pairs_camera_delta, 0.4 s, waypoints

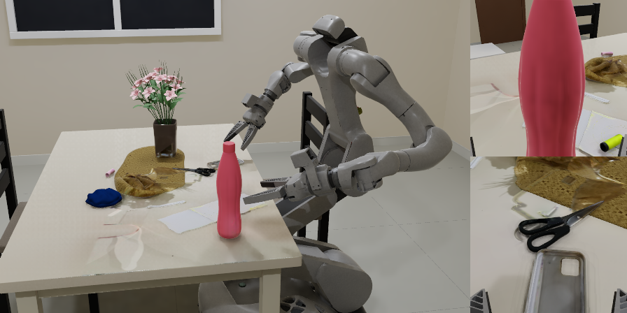R -2 -52 2259, -57 80 -19, -61 -26 74, 103. L 60 105 1607, -86 19 48, 41 -31 86, 119. Camera 811, 0 -94 -34

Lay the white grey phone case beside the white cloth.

R: position x=-34 y=+42 z=-3 rotation rx=+0.4 ry=-1.7 rz=-0.8 grip=-1 | L: position x=+0 y=+0 z=+0 rotation rx=-0.1 ry=+0.0 rz=-0.1 grip=+1
